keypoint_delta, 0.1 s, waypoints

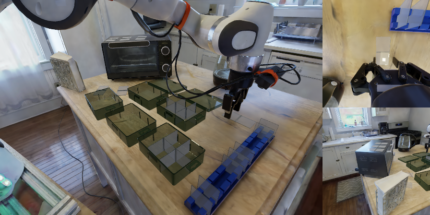R 251 363 514, -2 100 -1, -72 -2 -69, 66. Camera 384, -2 54 84, 100 4 0

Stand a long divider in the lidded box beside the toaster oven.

R502513501502498500510502506
